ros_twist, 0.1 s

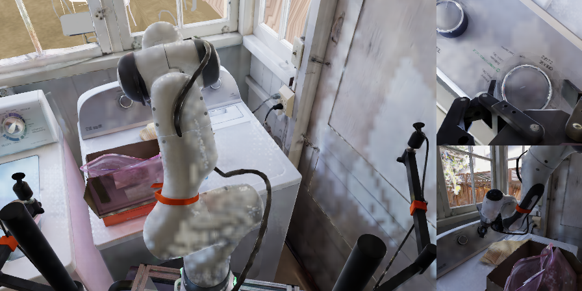R 707 333 119, 67 7 -74, -68 47 -57, 88. Camera -377 -92 892, 72 13 -68, 17 -99 0

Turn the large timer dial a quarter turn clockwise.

twist: {linear: {x: 0.000, y: 0.000, z: 0.000}, angular: {x: 0.00, y: 0.00, z: 0.00}}
gripper: {position: 0.088}
